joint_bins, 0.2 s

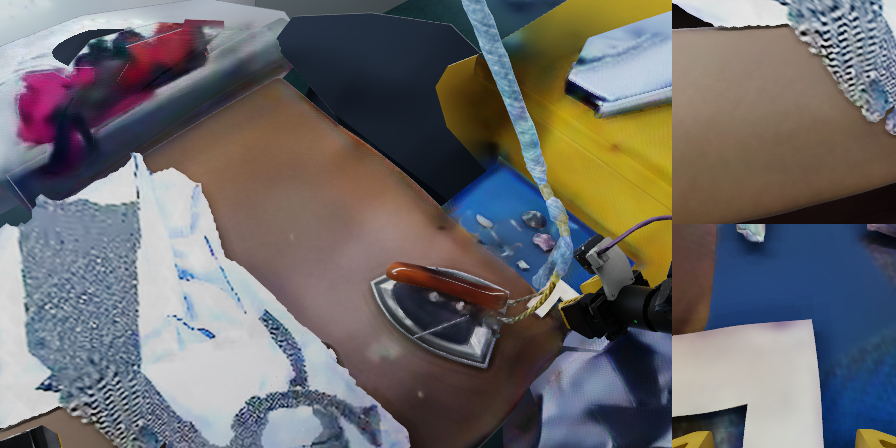R joints -46 110 57 -15 -37 -56, 337 -436 11, 64 21 -74, 30 -95 -1, 42. L joints 14 77 98 -84 7 12, 272 277 306, 47 -1 -88, 0 -100 1, 93. Camera 76 50 805, 53 -21 -82, -36 -93 0

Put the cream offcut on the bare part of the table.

128 128 128 128 127 128 0 128 128 128 128 128 128 255
